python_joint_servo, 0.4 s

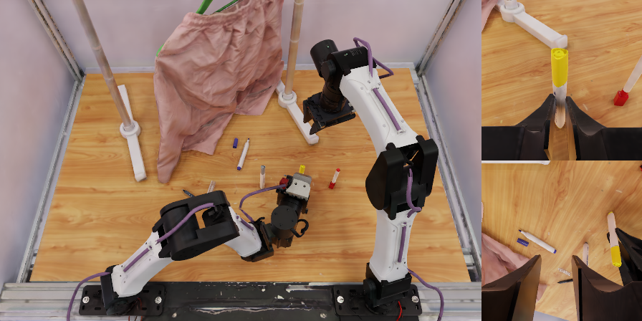R joints 16 116 116 -80 4 85, 396 -167 179, 18 -2 -98, -92 -35 -16, 34. L joints -70 133 62 72 -51 1, 295 -138 71, 94 -34 0, -34 -94 0, 12. Camera -171 -9 979, 50 3 -86, 0 -100 -3
right.servo_j([0.280, 2.016, 2.016, -1.395, 0.076, 1.491])
right.gripper.move(0.034)
left.servo_j([-1.229, 2.318, 1.074, 1.259, -0.890, 0.010])
left.gripper.move(0.012)

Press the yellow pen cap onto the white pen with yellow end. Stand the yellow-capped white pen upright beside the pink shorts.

left.servo_j([-1.217, 2.312, 1.045, 1.287, -0.836, 0.002])
left.gripper.move(0.000)
